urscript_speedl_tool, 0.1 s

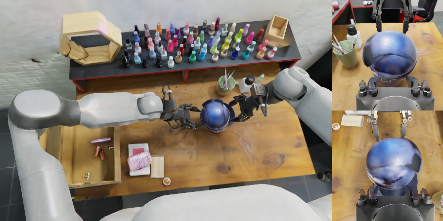R 271 911 310, -38 92 -3, -10 -1 100, 63. L 148 930 298, 75 65 9, 12 0 -99, 63. Camera 1070, 0 94 34, 100 0 0

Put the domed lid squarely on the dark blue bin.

speedl(in_tool([-0.020, 0.012, -0.009, 0.01, 0.00, -0.03]), a=5) # right
rq_move(77) # right
speedl(in_tool([0.012, -0.014, 0.018, 0.01, 0.05, -0.01]), a=5) # left
rq_move(77) # left
